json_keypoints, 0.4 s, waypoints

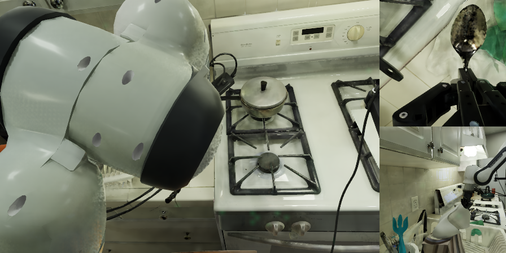R 542 -175 106, 11 4 -99, -70 71 -5, 7. Camera -49 -270 772, 62 13 -78, 2 -99 -15
{"arm": {"points": [528.5, -178.9, 225.6, 551.4, -184.1, 107.2, 532.8, -165.2, 105.7]}}

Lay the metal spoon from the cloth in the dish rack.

{"arm": {"points": [477.3, -117.6, 285.7, 499.0, -121.5, 167.3, 482.4, -110.3, 165.6]}}
